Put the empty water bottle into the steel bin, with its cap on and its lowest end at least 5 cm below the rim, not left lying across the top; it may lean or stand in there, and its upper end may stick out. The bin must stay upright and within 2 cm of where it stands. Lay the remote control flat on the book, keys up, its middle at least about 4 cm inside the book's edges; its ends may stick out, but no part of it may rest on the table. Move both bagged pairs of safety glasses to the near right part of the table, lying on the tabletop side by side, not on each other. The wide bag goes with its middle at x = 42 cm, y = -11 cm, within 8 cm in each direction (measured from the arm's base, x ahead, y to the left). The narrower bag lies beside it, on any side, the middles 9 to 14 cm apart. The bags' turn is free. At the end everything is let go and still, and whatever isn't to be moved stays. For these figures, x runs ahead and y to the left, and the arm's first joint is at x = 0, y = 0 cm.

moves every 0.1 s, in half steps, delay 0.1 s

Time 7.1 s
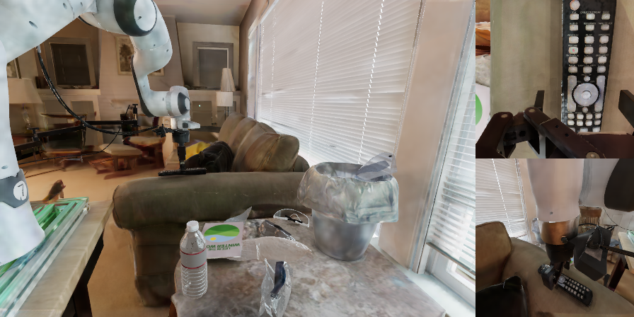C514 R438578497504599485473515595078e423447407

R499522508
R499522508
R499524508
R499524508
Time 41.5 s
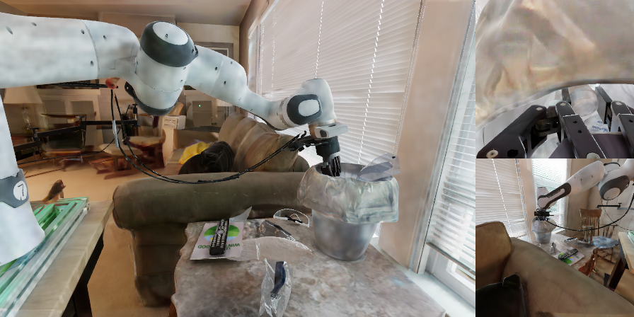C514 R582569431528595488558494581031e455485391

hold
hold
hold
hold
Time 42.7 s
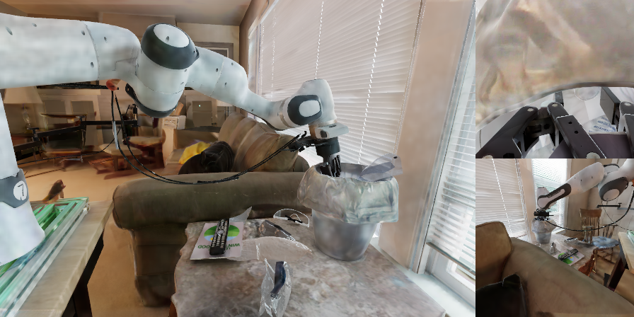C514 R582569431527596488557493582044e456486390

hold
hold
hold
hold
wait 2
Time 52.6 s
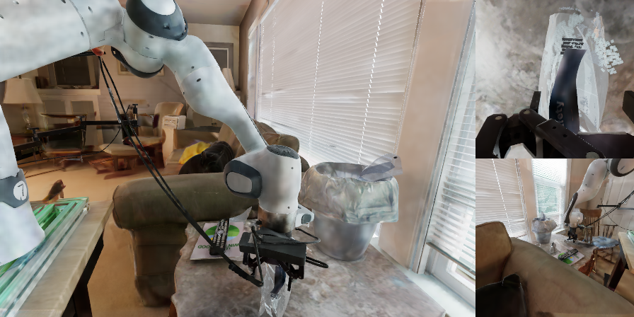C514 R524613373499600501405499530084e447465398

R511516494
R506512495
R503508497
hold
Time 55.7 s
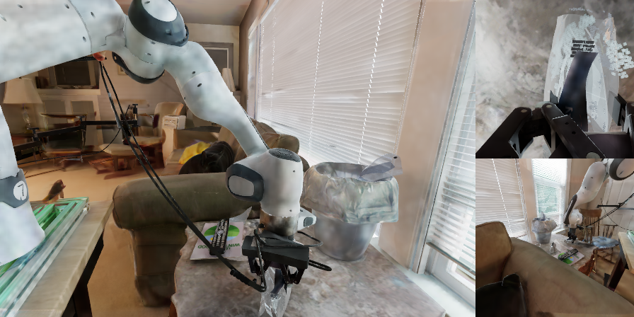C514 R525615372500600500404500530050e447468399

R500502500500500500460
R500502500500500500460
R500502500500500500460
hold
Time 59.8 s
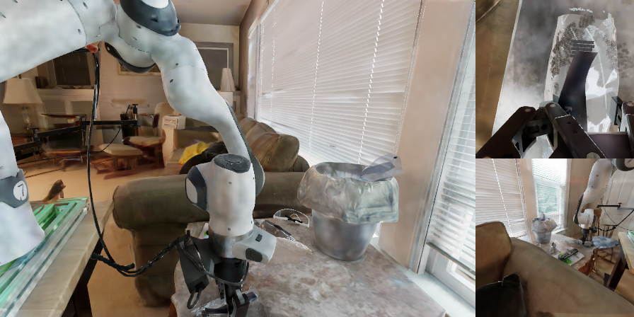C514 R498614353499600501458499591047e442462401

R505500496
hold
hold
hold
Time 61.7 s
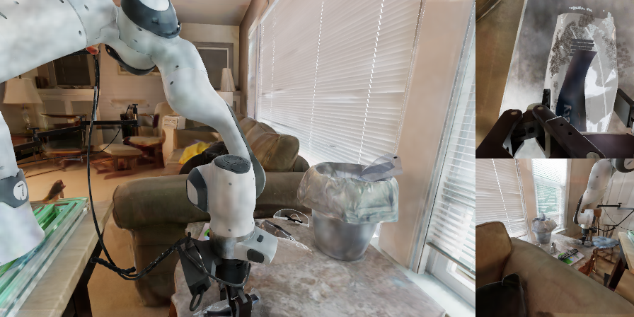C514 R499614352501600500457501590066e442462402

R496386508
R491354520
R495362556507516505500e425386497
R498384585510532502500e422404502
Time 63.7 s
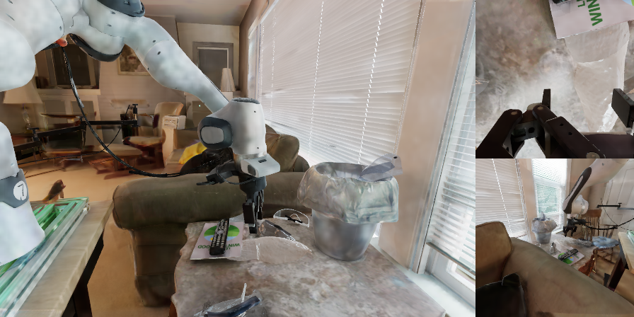C514 R515587401512599502529494595066e416453413

R533506566496540501500
R531506557496538501500
R534508563494540499500
R535508564494542499500
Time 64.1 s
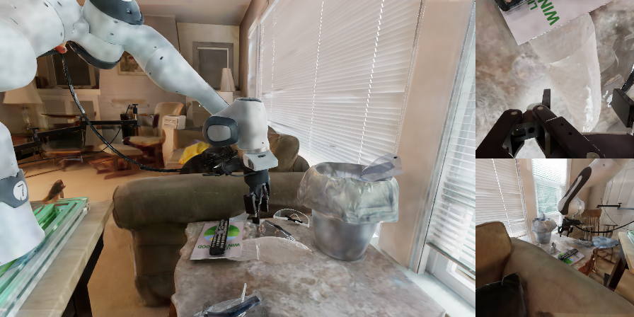C514 R519587412514599502546492588066e413457416

R531508557494538499500
R532508554494536499500
R531508547494534499500
R530506540496530501500
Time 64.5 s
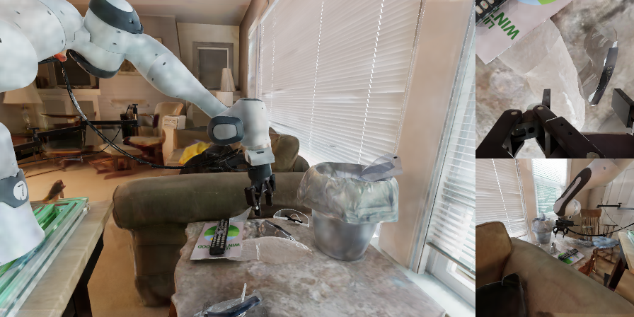C514 R523586423516599500561490579066e412462418

R527506532494528502500
R522506521494522502500e506540508
R520506515494520502500e505536506
R518506509493516501500
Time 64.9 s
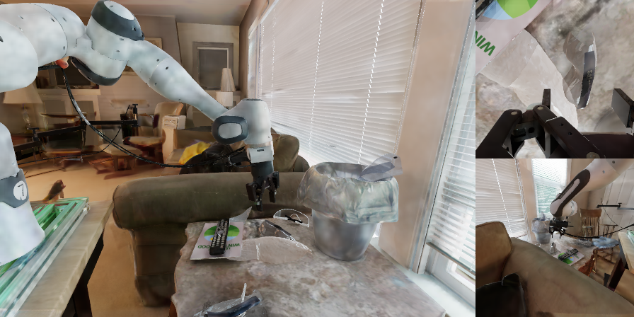C514 R526587430517599499569489571066e412467419

R515506509494516502500
R514504507494514502500
R514504507494514502500
R515502506494514502500
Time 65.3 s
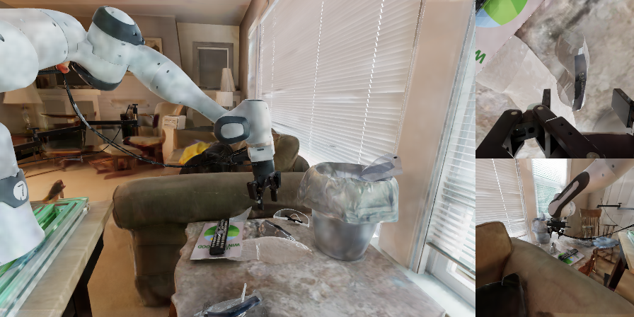C514 R527587433517598498573488568066e411470420

R513502503494514502500
R510502497494510502500
R508502491493508504500
R507502486493506504500
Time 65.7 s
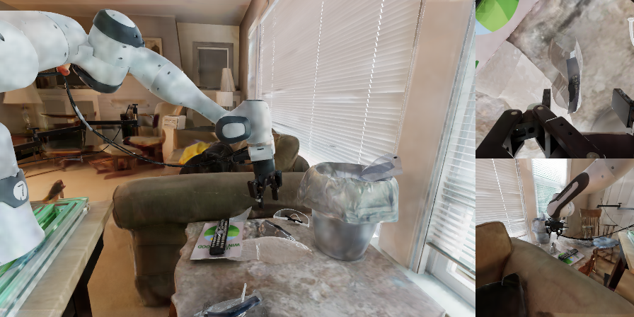C514 R528587435518598498575488565066e411471420

R507502486493506504500
R507502486493506504500
R507502489495506504500
R505502493
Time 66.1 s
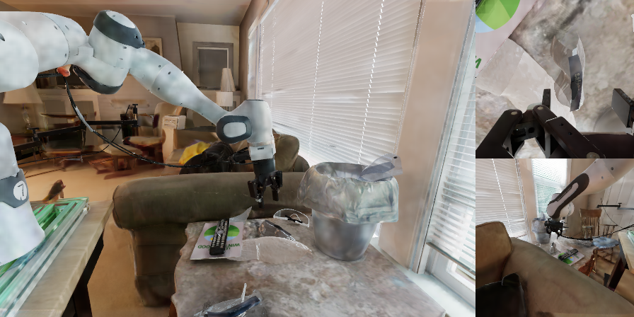C514 R528587434517598495576490564066e412472420

R505502496
hold
hold
hold
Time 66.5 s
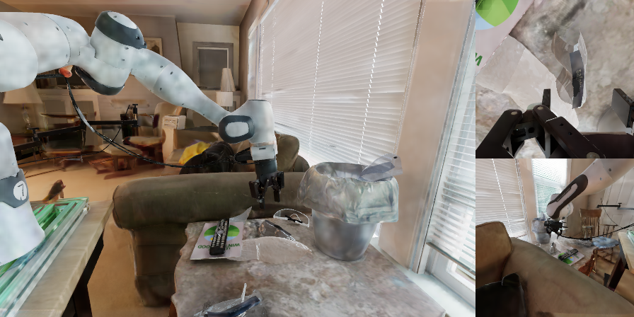C514 R529587433516599494577491563066e413472420

R497500503
R497500503
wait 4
R504526499496496501494
R512554498493494504494
R520580496491492505500
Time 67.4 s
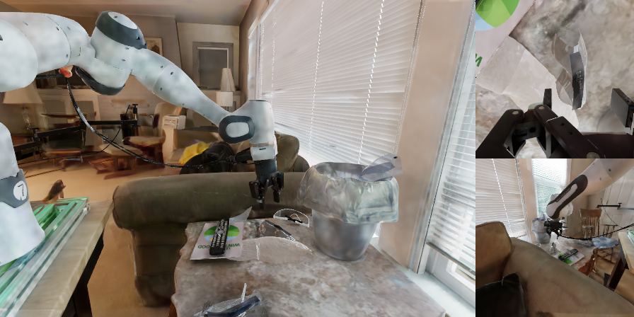C514 R529588434515599493577492564062e414473420

R528592493488492505500
R529582491490494503500
R527572496493496501500
R523560499
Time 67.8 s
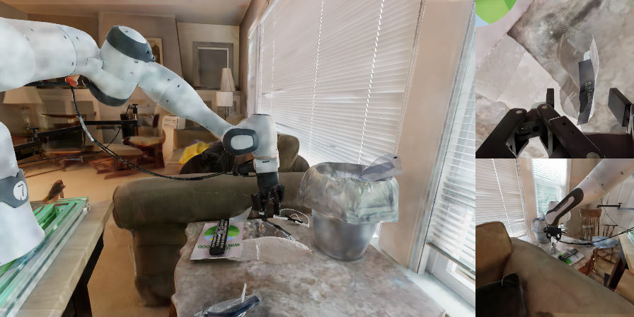C514 R530600432513599489575497566060e418481419

R520548502
R517538504
R517530504e527514488
R517524504e527508488
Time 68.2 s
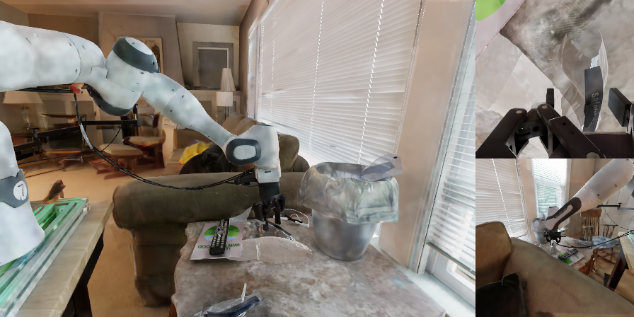C514 R531607431512598487574500567060e421487418

R519520505
R519518505
R519516505
R518518503
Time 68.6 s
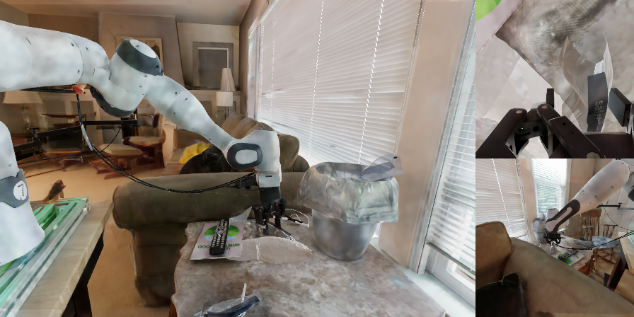C514 R532611431511599487574500567060e424488417

R518516503e518502490
R515512503e516500492
R515506506
R514498507
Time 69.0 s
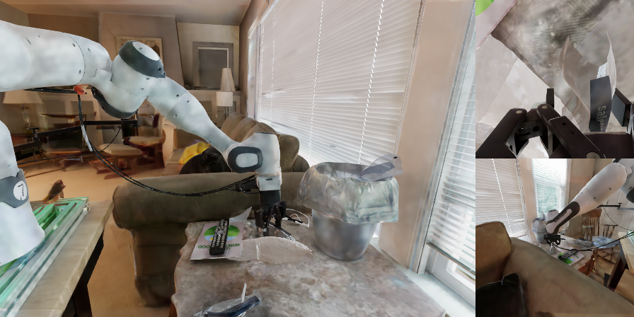C514 R532613431511598487574500567060e425489416

R514494507
R512494508
R508496506
R504496505
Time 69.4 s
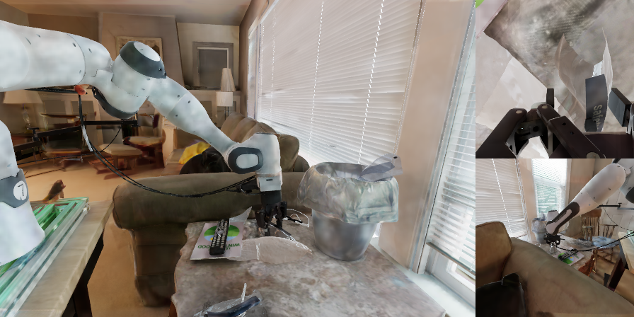C514 R534614431513598487574499567060e426489416

R501496502
hold
hold
hold
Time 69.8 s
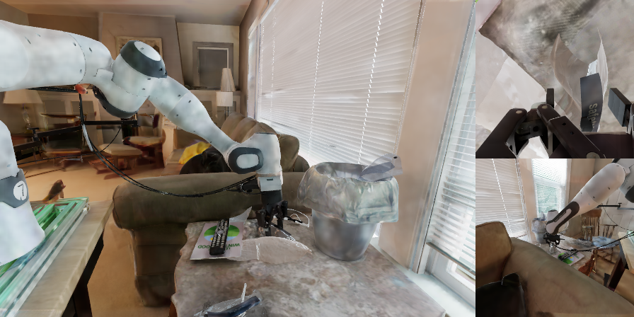C514 R534613432514598488574498567060e427489415

hold
R497500497
R497500497
R497500497
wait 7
R498500501500500500460
R498500501500500500460
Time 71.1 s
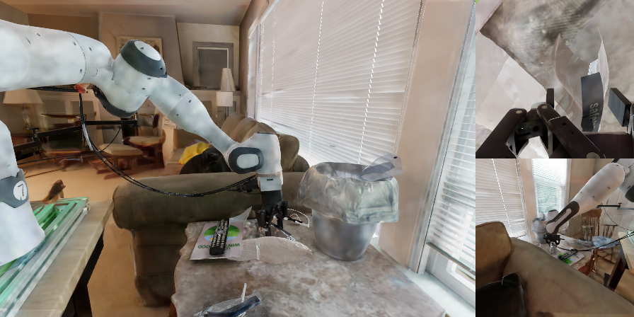C514 R534613431513598488574498567058e427488415

R498500501500500500460
R498500501500500500460
R499500498500500500462
R500500500500500500471
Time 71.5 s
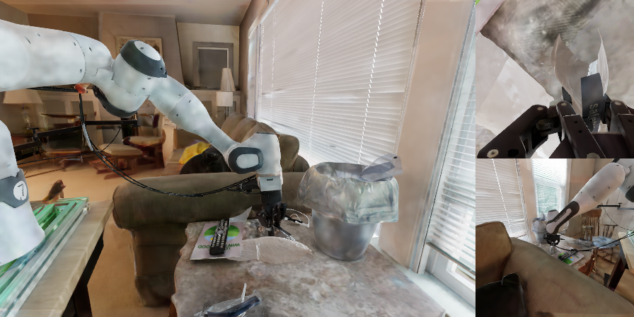C514 R534613432513598488574498567030e427488415

R500498500500500500470
R500498500500500500470
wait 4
R497466503
R492434506
R478394502
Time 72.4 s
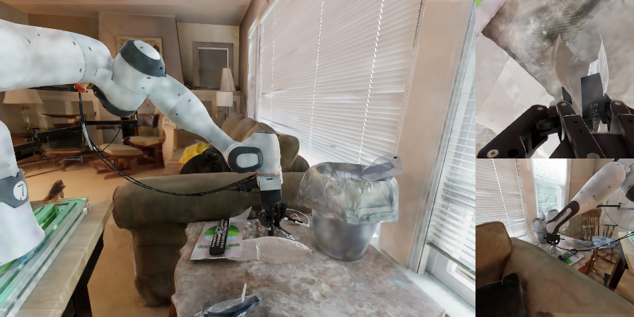C514 R534612432514598488574498567030e426487416

R463368496
R441386473499482506490
R426416452501466507490
R419454430499456508490
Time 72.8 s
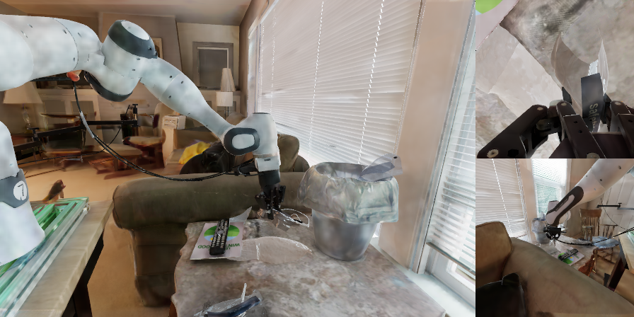C514 R531596432516598489571496570030e419476418

R421478417500450503490
R425494419501448502490
R427496421503448500490
R429494426506448501490
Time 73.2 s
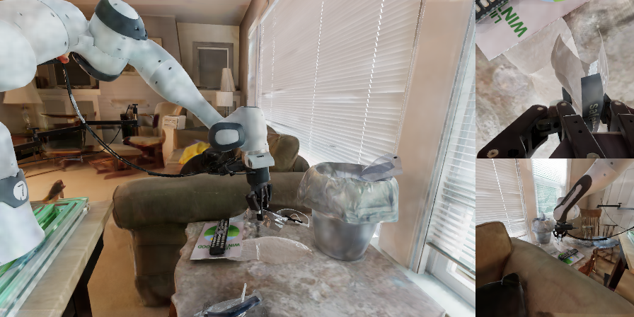C514 R521592420516598491551500586030e414463418

R433490428506448501490e489430478
R436486431507448499490e494432474
R438484432506448498490
R441486432506448498490
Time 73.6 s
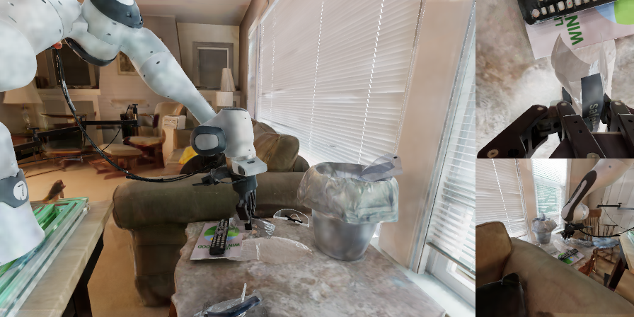C514 R510593408516599496525500597030e412454415

R441488432503448497490
R444488432506448498490
R448488431506450498490
R451488429506450498490
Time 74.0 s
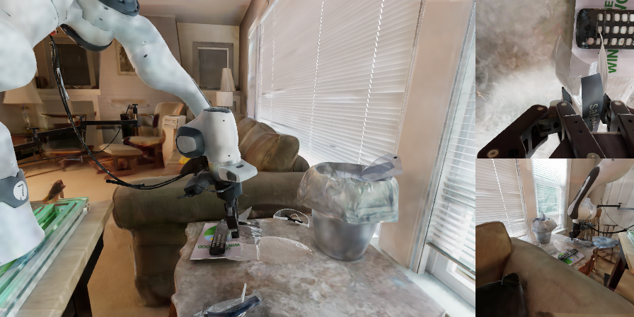C514 R499593397516599501497500600030e412447412

R454488429505450496490e505464475
R455498433505450496490e503480487
R456510438505450496490
R466532450505464496490
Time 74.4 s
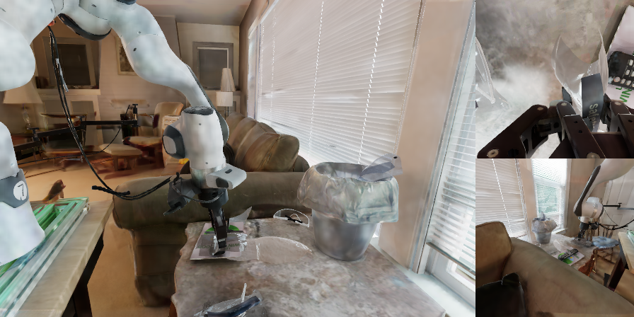C514 R489593386514599506470499595029e413442408

R478550458505476496490
R497544474502488496490
R513556481501494494490e508570538
R522562489
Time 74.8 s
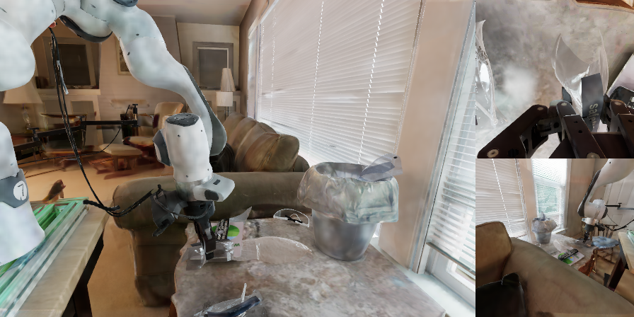C514 R482597381512599510458497591029e414444409

R528566493
R531560493
R532556495
R535550495
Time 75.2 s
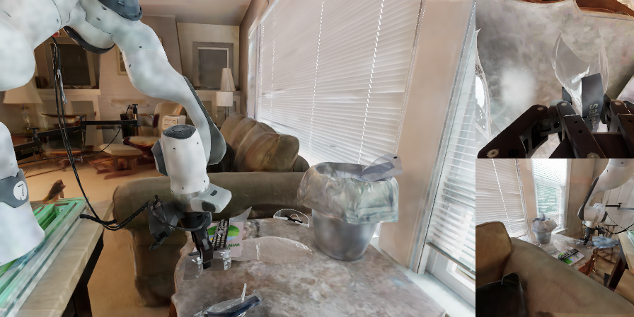C514 R481603380512599510457497590029e414450413

R536546496
R536542496
R536540496
R534538498
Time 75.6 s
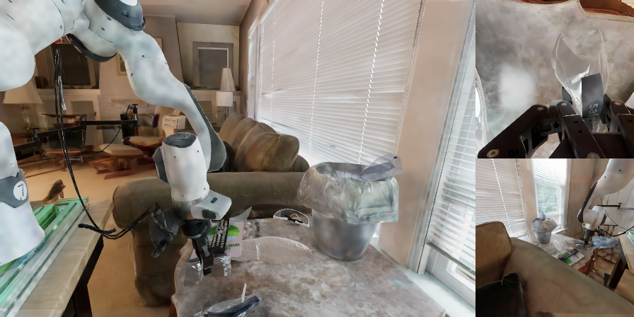C514 R481607380512599509456497590029e414454414

R533538496e508554516
R532532497e507548515
R532526497
R532522497
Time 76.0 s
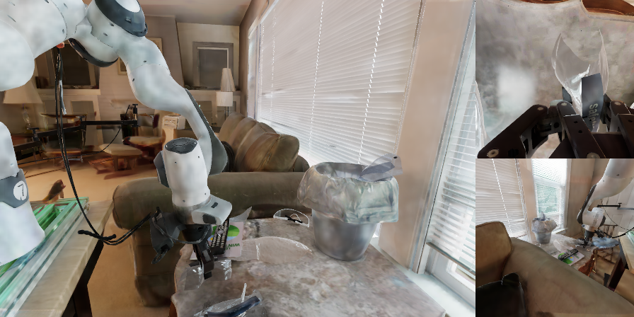C514 R481610380512599509457497590029e415457415

R530518499
R528516500
R528516500
R526514497
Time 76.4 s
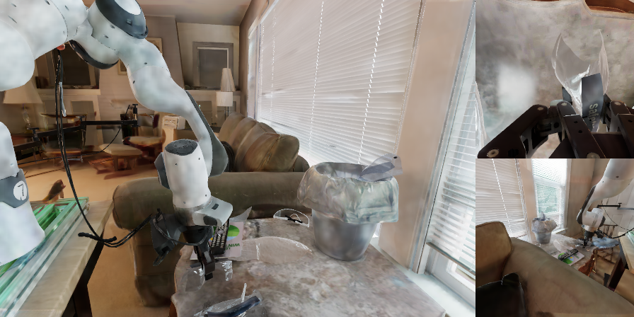C514 R482611380513599509457497590029e415459416

R520512496
R515506496
R509500498
R504496499
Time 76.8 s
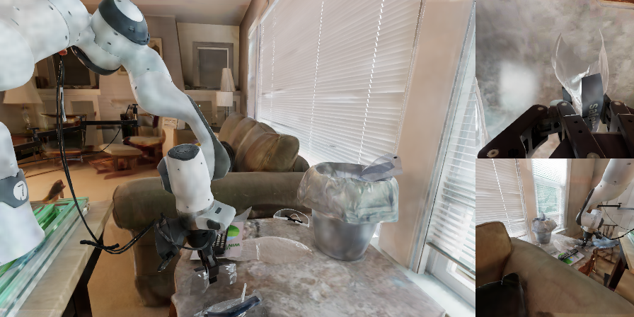C514 R485613379515598509457498590029e416462417

R498496501
R497496503
R497496503
R497496503
R497496503
R497496503
R497496503
R497496503
R497496503
R497496503
R496496501
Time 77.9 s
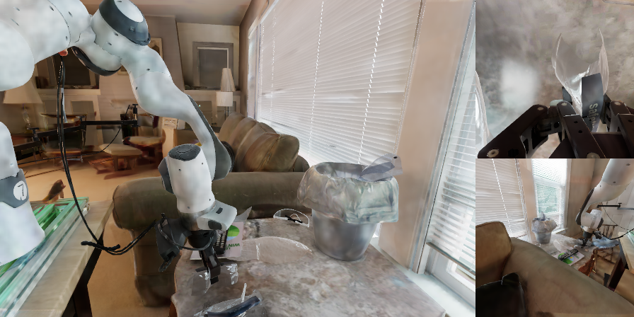C514 R486613379515598509457498590029e416462417

R496496498
R496498498
R496498498
hold
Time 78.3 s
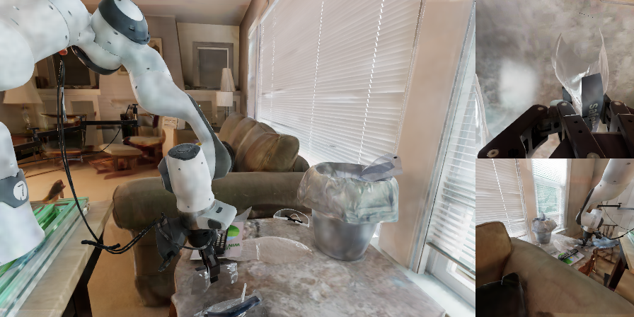C514 R485612380515598510457498590029e416462417

hold
hold
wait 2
R500502500498500501537
R500502500498500501537
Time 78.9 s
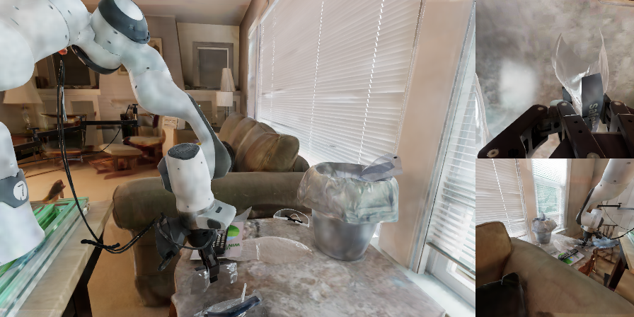C514 R485612379515598510457497590029e416461417

R500502500498500501537
R500502500498500501528
R500502500498500501520
R500502500498500501511
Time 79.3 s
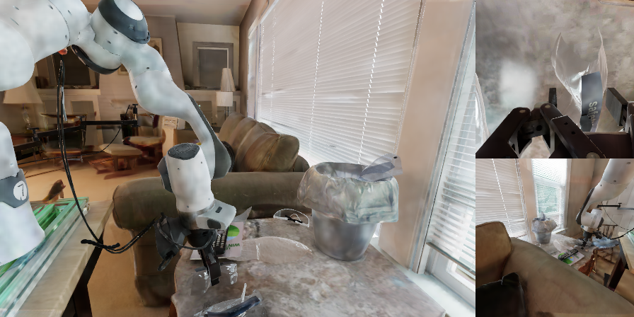C514 R485612379515598510457497590059e416461417

R500502500
R500500500
hold
hold
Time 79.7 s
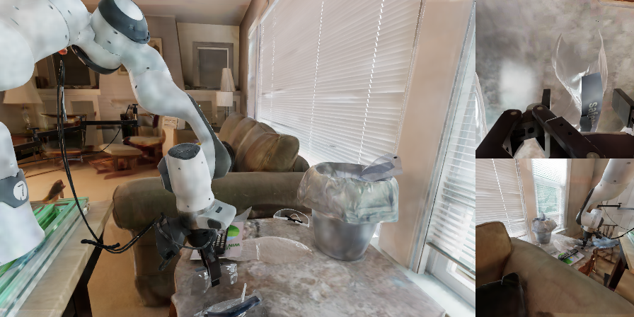C514 R485612379515598510456498590066e416461417

hold
hold
hold
hold
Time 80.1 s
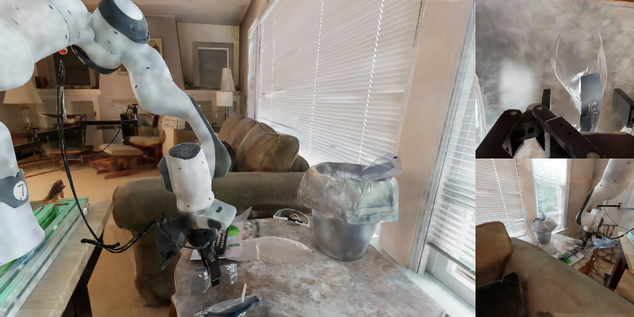C514 R485612379514599510457497590066e416461417

R497472497
R492446494
R485406491
R478374489
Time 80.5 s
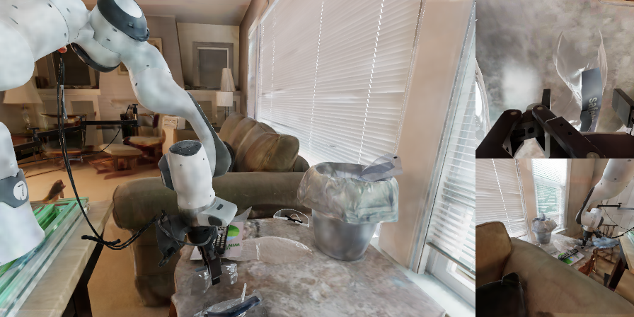C514 R485610379514599508457499590066e415458416

R468354490e431366454
R460346492e421356438
R451348491506502501500
R447354492505502503500
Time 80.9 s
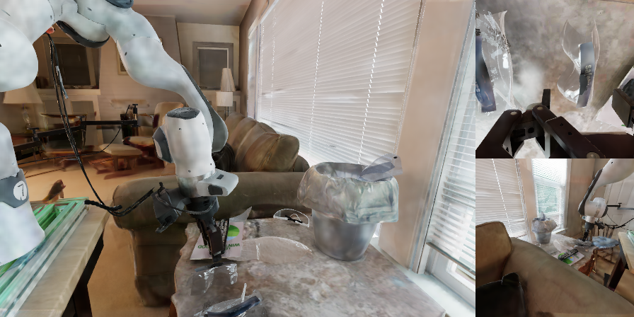C514 R486590376516598507457501590066e409442410

R447378495507502505500
R449402498508502504500e446386400
R456442500509502505500e463426427
R462472501507502505500
